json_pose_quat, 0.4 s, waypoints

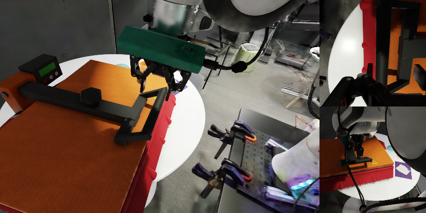R 473 154 264, 10 0 -100, 97 23 9, 62. Camera 327 446 526, 29 -67 -69, -87 -48 10
{"arm": {"position": [0.473, 0.154, 0.264], "rotation": [0.039, 0.619, 0.784, 0.029], "gripper": 0.062}}

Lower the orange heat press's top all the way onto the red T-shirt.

{"arm": {"position": [0.461, 0.156, 0.269], "rotation": [0.029, 0.616, 0.787, 0.028]}}
